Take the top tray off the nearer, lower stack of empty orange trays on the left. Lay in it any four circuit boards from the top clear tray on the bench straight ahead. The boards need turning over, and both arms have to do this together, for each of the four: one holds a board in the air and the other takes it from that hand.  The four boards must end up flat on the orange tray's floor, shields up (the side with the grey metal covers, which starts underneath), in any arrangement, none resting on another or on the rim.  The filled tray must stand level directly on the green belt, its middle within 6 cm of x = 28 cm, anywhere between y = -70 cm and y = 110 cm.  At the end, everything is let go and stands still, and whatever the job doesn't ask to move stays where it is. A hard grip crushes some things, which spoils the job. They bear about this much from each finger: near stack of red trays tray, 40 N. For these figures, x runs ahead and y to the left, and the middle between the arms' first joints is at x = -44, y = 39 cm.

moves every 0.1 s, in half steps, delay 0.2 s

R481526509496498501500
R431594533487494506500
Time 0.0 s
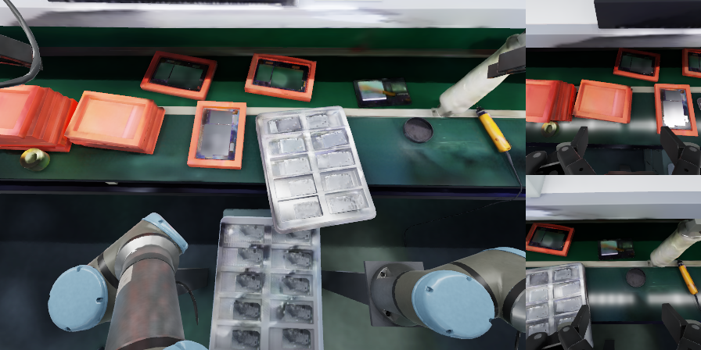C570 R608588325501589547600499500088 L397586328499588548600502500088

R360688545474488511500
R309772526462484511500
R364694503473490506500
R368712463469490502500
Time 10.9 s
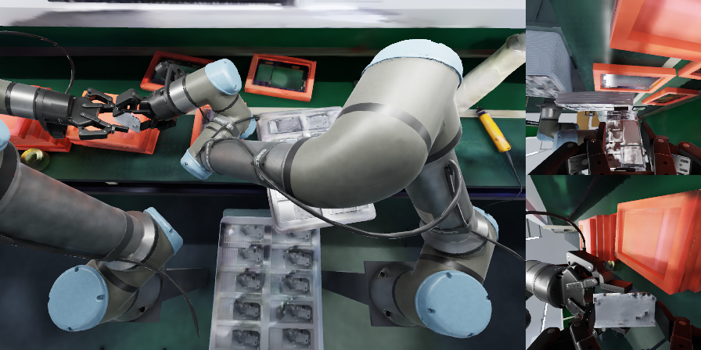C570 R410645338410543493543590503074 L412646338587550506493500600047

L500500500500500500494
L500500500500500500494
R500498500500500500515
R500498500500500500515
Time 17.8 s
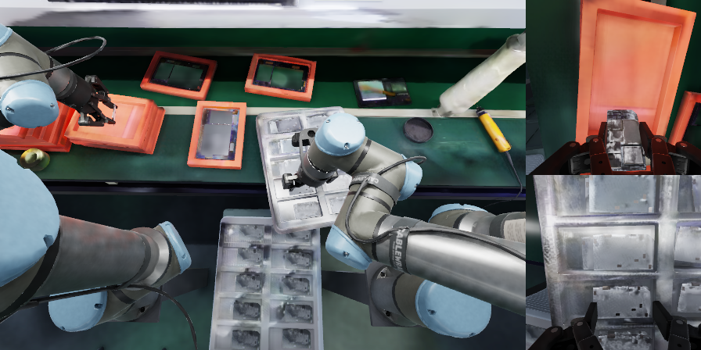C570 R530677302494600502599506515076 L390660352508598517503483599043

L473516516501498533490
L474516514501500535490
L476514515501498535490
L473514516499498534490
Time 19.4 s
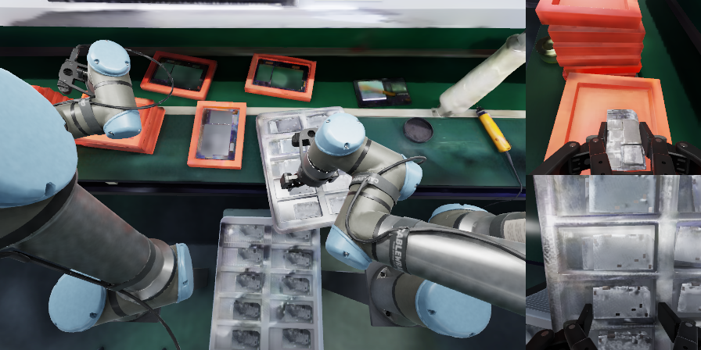C570 R530677302494600502599506515081 L374667363439577517513489599043

L489504509498500512490
L491504507499500510490
L491504507499500510490
L493504507499500510490
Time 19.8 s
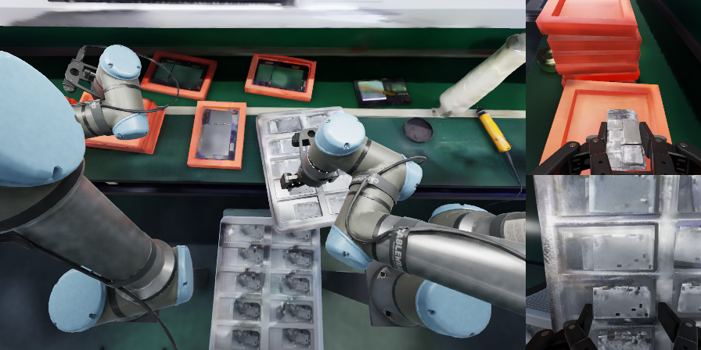C570 R530677302494600502599506515081 L372668364433572516513491599043

L493504507499502510490
L493504505499500508490
L493502505497500508490
L495502503497500506490
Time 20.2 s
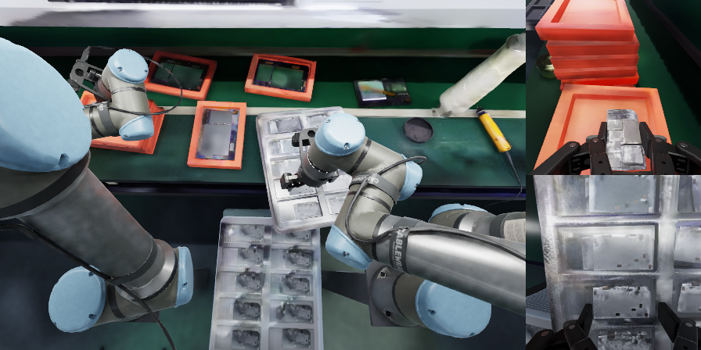C570 R530677302494600502599506515081 L370668365429569515514492599043

L495504503497502506490
L495502503499500506490
L495504503499500506490
L495504503499500506490
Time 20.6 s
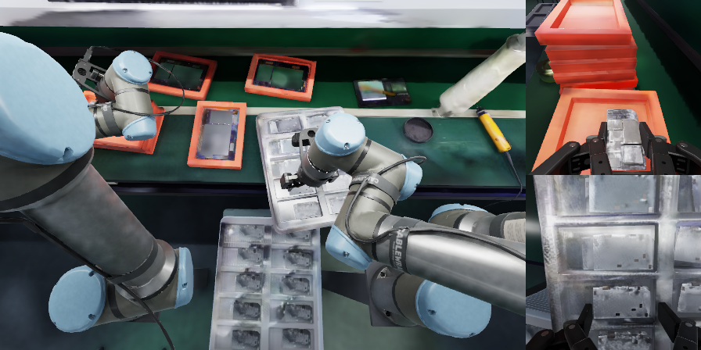C570 R530677302494600502599506515081 L369668365426565515515494599043

L495504505499502506490
L495502503497500506490
L495502503497500506490
L495502503497500506490
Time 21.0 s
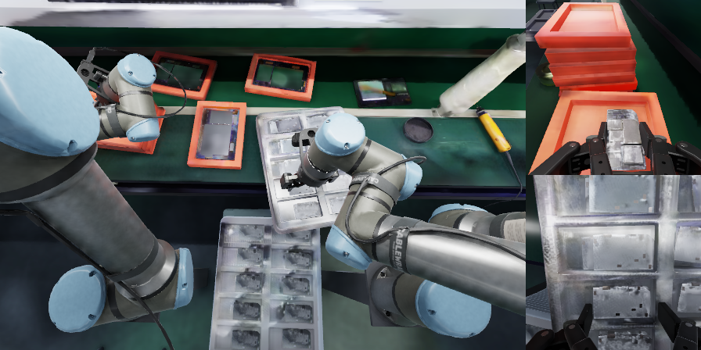C570 R530677302494600502599506515081 L369668366423562515515495599043

L495504505497500508490
L495502505497500508490
L493502505499500506490
L495502503499502504490
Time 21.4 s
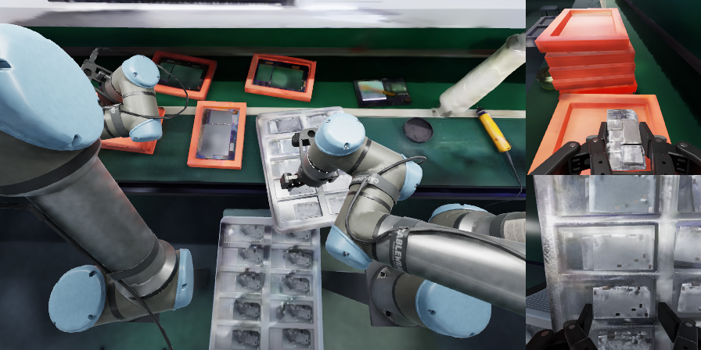C570 R530677302494600502599506515081 L368668366421560514515497599043

L495502503
L498504500
hold
hold
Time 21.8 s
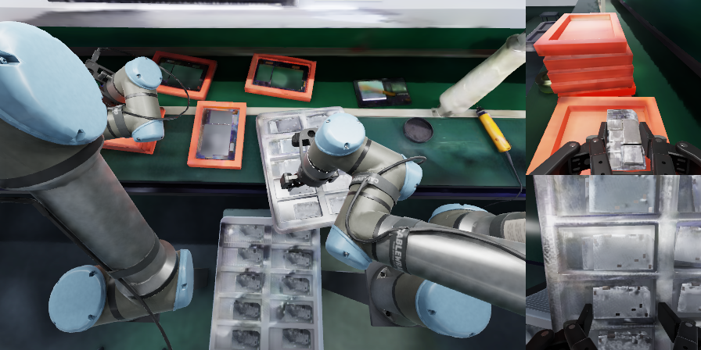C570 R530677302494600502599506515081 L367668367419558514516498599043

hold
hold
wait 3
R500500500500500500460 L498502502
R498500500500500500460 L497504506
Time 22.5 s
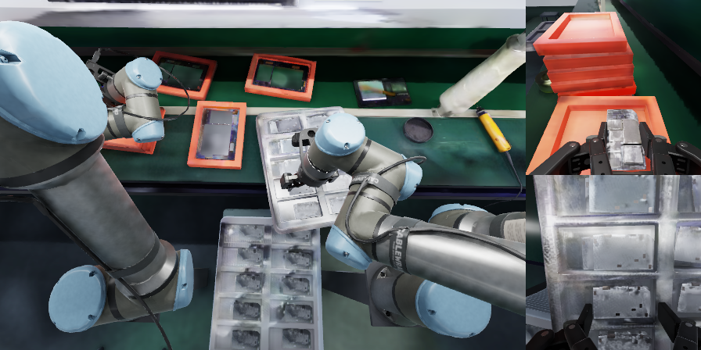C570 R530677302494600502599506515081 L367669367419558514516498599043

R498500500500500500460 L497514506
R496500501500500500460 L499520504
R496500501500500500472 L500522500
R494500503500500500482 L500518500
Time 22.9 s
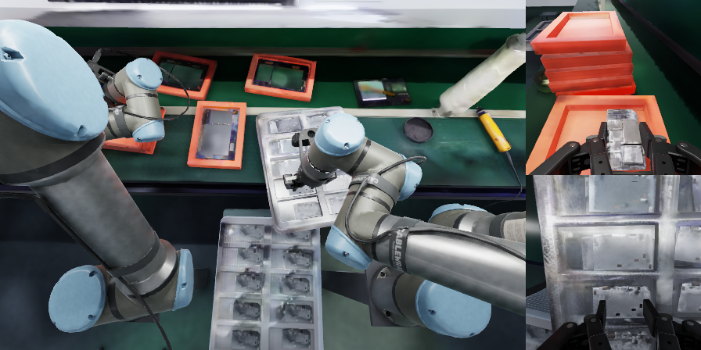C570 R530677302494600502599506515044 L367670367419558514516498599043

R496502501 L500512500
R496502501 L500510500
R498504500 L500504500500500500514
R498506500 L500502500500500500507
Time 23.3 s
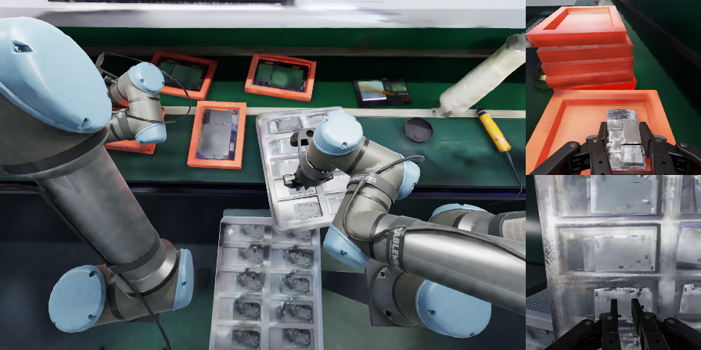C570 R529677302494600502599506515021 L367673367419558514516498599043

R498506500 L500498500500500500507
R500504500
R498502500 L500488500
L500478500
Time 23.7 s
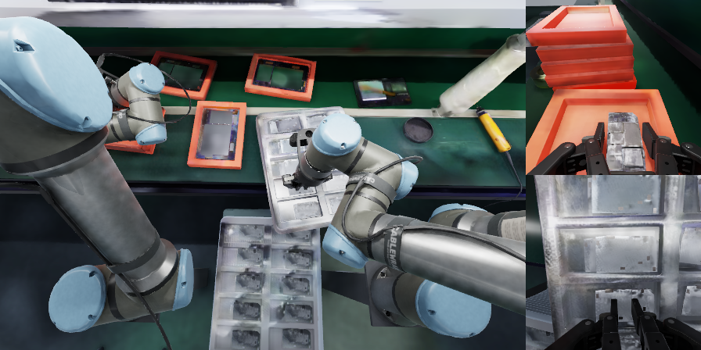C570 R529678302494600502599506515021 L367674367419558514516498599050

R496502497 L502472498503500496500
R500500500 L500500500500500500500
R500500500 L500500500
R514498502 L500504502
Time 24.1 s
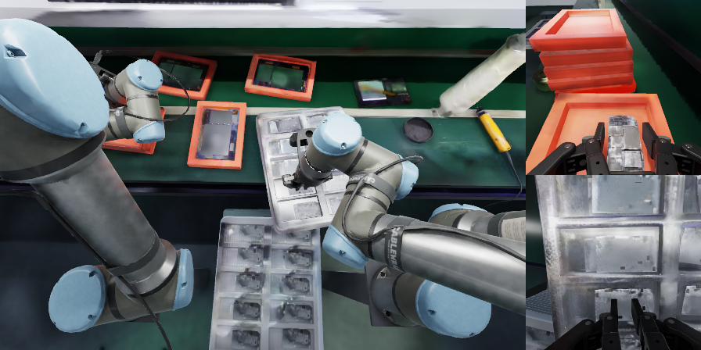C570 R529677302494600502599506515021 L367671367420558514516498599050

R512500502 L502492502
R508500501
hold
R498500500
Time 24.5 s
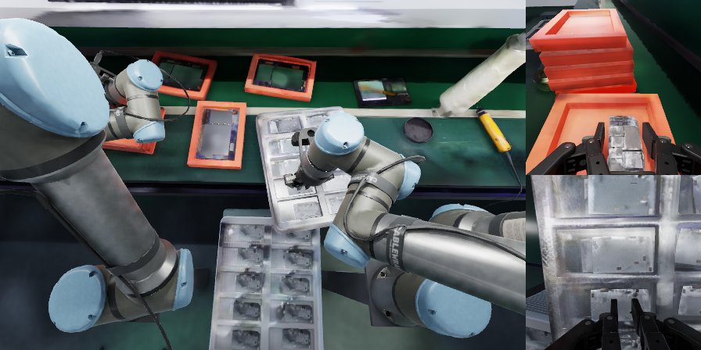C570 R530677302494600502599506515021 L367671367419558514516498599050

R494496497
R492494497
R494494497
R498496500
R498498500
hold
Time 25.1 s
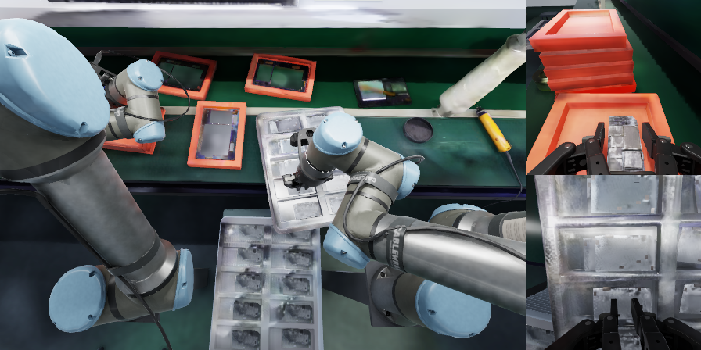C570 R529677302494600502599506515021 L367671367419558514516498599050

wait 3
R500500500500500500540 L504488499503500494500
R500500500500500500540 L508478497506500489500
R500500500500500500540 L516478488507500477500
R500500500500500500540 L519488480506500469500
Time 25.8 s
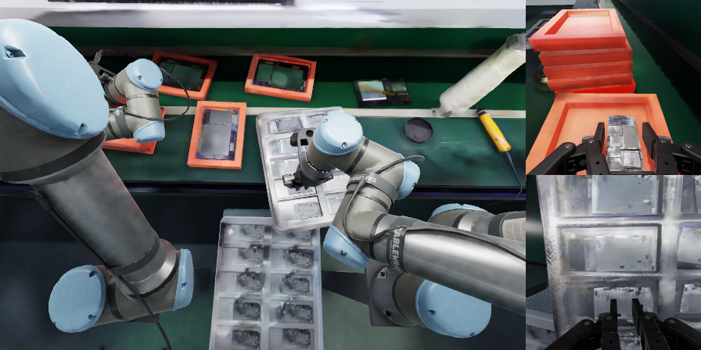C570 R529677302494600502599506515028 L367670368421559515516497599050

R500500500500500500534 L523490477505500462500
R500500500500500500522 L523490477504498460500
R500500500500500500510 L523490479503498462500
L521490479503500462500
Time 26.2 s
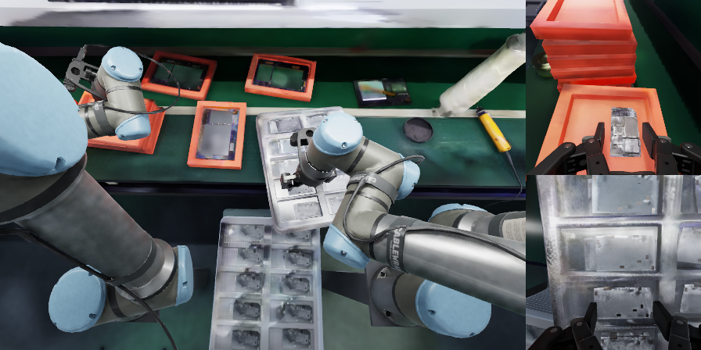C570 R529677302494600502599506515076 L371667365433573517515490598050

L523488479503502462513
L521488477501502462513
L523488477499500464512
L521488477499500464500
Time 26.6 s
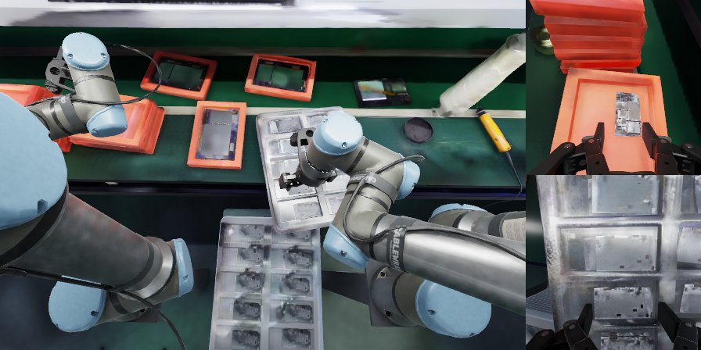C570 R529677302494600502599506515081 L375665361453586519512484598056

L523484481499500464500
L521484481501502464500
L523484481499502465500
L521484479499502465500
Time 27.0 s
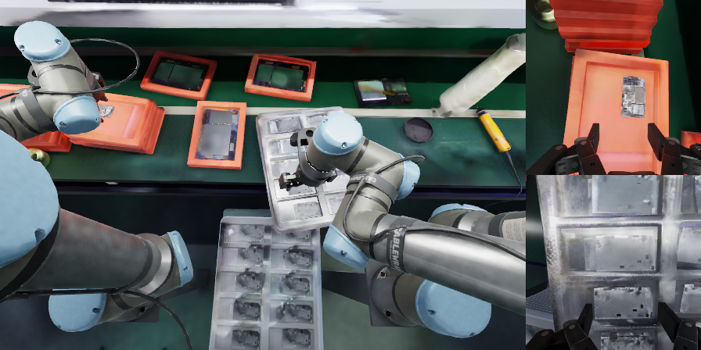C570 R529677302494600502599506515081 L379663358471594519509483598063

L523484481497502465500
L521484481497502463500
L521484481497502463500
L521482481497500465500
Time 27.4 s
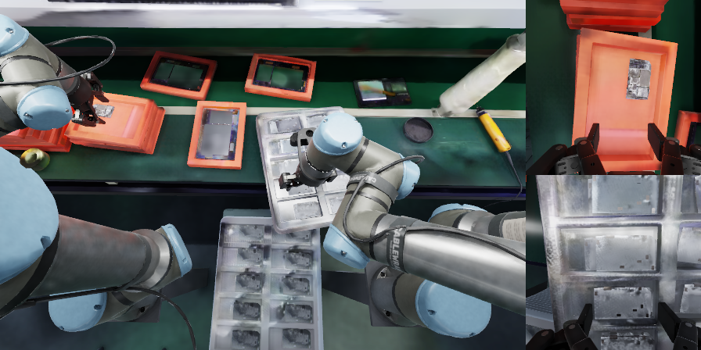C570 R529677302494600502599506515081 L384660355493598519506482598063

L521482481497500465500
L521480483497500465500
L521480481497502465500
L523480481495502465500
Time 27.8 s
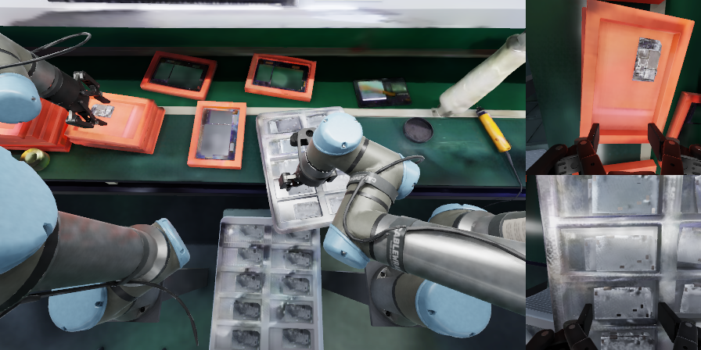C570 R529677302494600502599506515081 L388656351518597516502483599063

L521482481495502465500
L521482483495500465500
L521482483495500467500
L521482481493500467500
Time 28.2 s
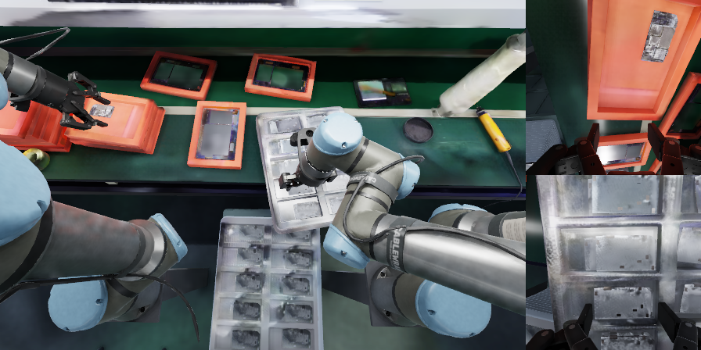C570 R529677302494600502599506515081 L392652348539591514500485599063

L512490488495500479500
L512490490497500479500
L514488490497500477500
L512488488497500477500
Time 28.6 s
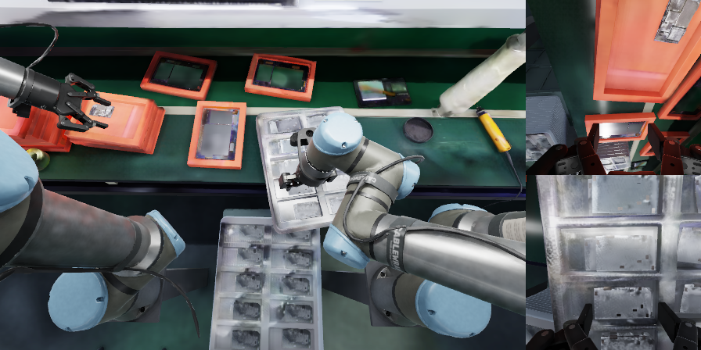C570 R529677302494600502599506515081 L396650345554583511498489599063

L510490489497498479500
L510490489497498481500
L512488490495500479500
L509492491496500485500
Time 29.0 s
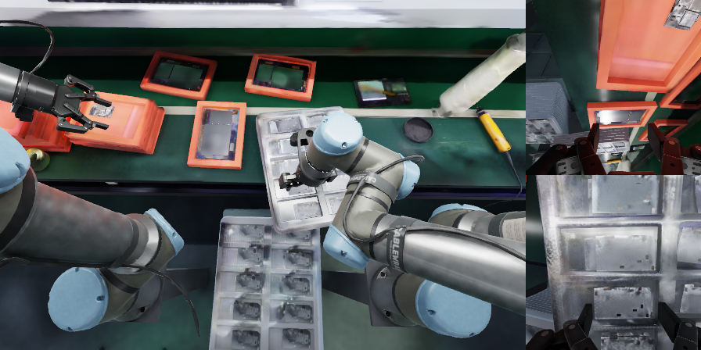C570 R529677302494600502599506515081 L398647343565576509496491600063

L507494493496500487500
L507494493498498486500
L507492491498500484500
L507492493498500486500
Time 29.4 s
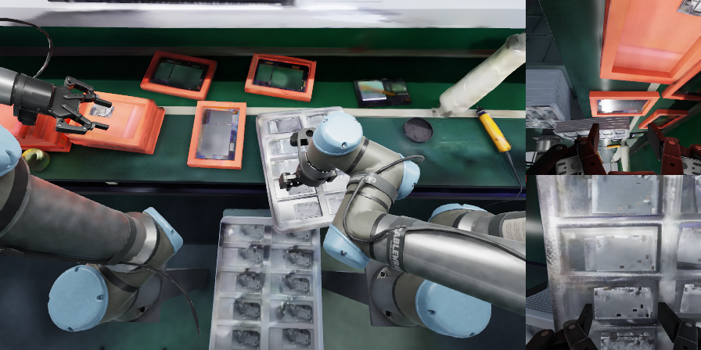C570 R529677302494600502599506515081 L400645341572569508495494600063

L507494493497500490500
L507496495497498490500
L505496495497498490500
L505496495497500490500
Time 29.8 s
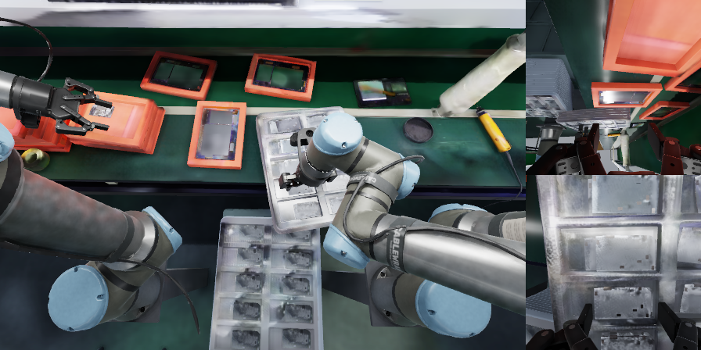C570 R529677302494600502599506515081 L401644340577563507495495600063

L503496494497500492500
L503496494499500492500
L503496496499498492500
L503496496499500494500
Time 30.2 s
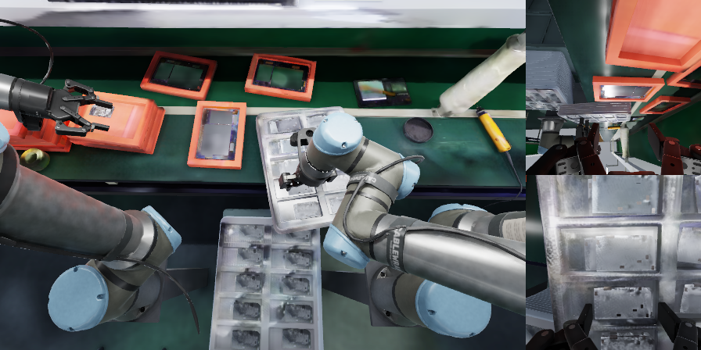C570 R529677302494600502599506515081 L402643339580559507494497600063

L502498498499500494500
L503498496499500494500
L503498496499500494500
L503498496499498496500
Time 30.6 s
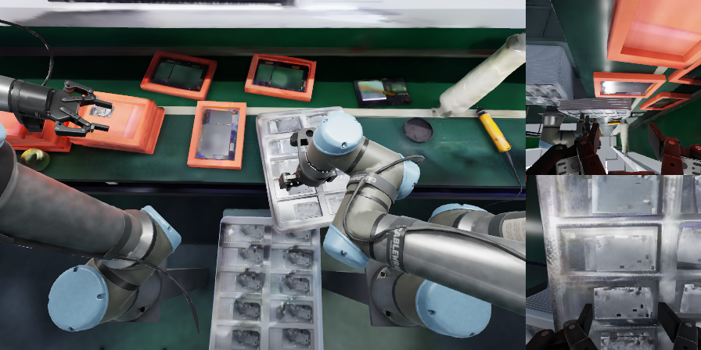C570 R529677302494600502599506515081 L403642339583556506494497600063

L502498498499500494500
L503498496499498494500
L503496496497500494500
L503498496497498494500
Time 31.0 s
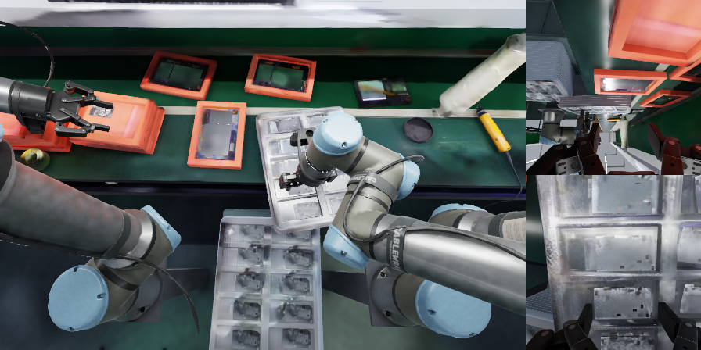C570 R529677302494600502599506515081 L403642338585553506494498600063

L505498497499500494500
hold
hold
hold
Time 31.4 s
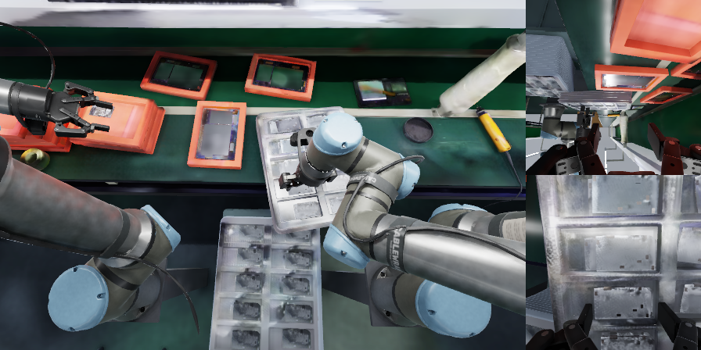C570 R529677302494600502599506515081 L404641338586550506493499600063

hold
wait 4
R500500500500500500460
R500500502500500500460
R498500502500500500460
